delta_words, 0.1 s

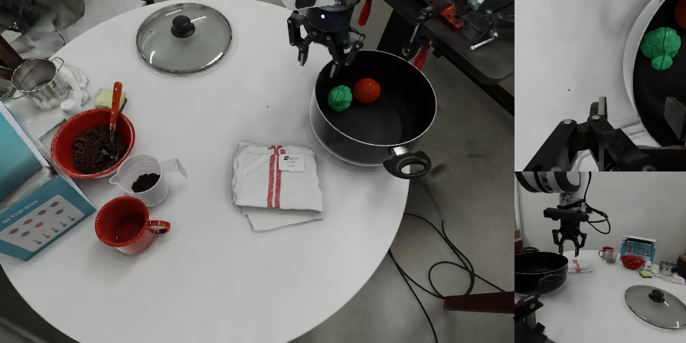R 120 516 491, 2 100 2, 88 0 -47, 59. Camera 661, 0 89 45, 100 0 0

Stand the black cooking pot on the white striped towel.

R right 8 up 7 away 12 tipnear 1 ccw 4 tipleft 1 close 1
